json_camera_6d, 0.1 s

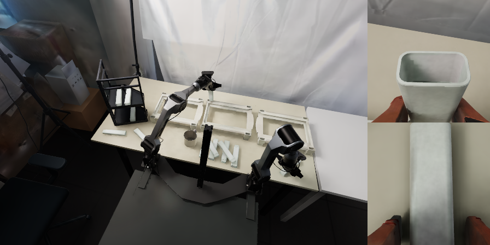R 619 265 1141, 45 32 83, 55 63 -55, 53. L 189 -248 1382, 29 1 96, 96 5 -29, 35. Camera 1048, 0 -66 -75
{"right": {"position": [0.619, 0.265, 1.141], "rotation": [0.698, -0.708, -0.107, 0.554, 0.628, -0.546], "gripper": 0.053}, "left": {"position": [0.189, -0.248, 1.382], "rotation": [0.048, -0.999, -0.003, 0.957, 0.047, -0.287], "gripper": 0.035}}

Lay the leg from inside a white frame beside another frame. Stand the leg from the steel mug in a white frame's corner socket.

{"right": {"position": [0.622, 0.260, 1.141], "rotation": [0.685, -0.718, -0.126, 0.558, 0.628, -0.542], "gripper": 0.056}, "left": {"position": [0.186, -0.234, 1.395], "rotation": [0.061, -0.998, 0.006, 0.960, 0.057, -0.274], "gripper": 0.000}}
